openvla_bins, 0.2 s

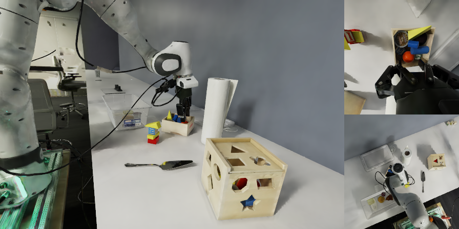R 65 16 843, 9 90 42, 40 -42 82, 62. Camera 350, 5 -95 -31

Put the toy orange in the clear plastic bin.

128 135 131 128 128 128 178
